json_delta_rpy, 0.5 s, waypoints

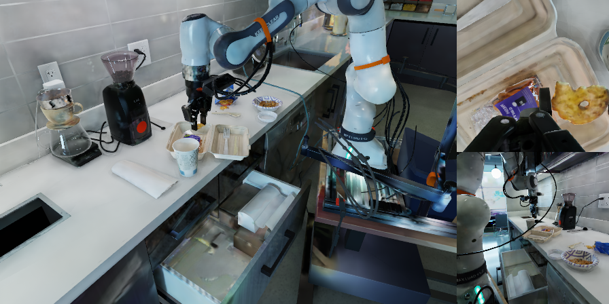R 547 325 152, 2 0 -100, 24 97 0, 44. Camera 173 1139 630, 26 -79 -56, -95 -31 0

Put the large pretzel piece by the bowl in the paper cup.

{"arm": {"position": {"x": 9.3, "y": 83.2, "z": 0.3}, "rotation": {"roll": 0.0, "pitch": 0.9, "yaw": -0.2}, "grip": 0.51}}
